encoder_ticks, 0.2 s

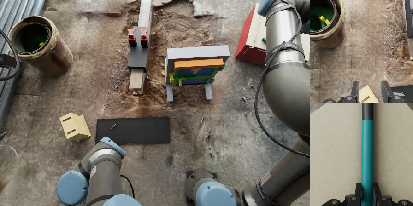R joints -104 -133 -61 -65 82 38, 755 -616 149, 16 -21 -96, -80 -60 0, 19. L joints -37 -63 -99 -96 76 51, 359 390 436, 34 0 -94, 0 -100 0, 35. Camera 159 -57 831, 27 6 -96, 8 -100 -4
860,536,1356,1308,2982,2477,19,1622,1335,922,952,2912,2624,35

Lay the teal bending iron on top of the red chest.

861,540,1348,1315,2980,2476,3,1622,1335,922,952,2912,2624,36
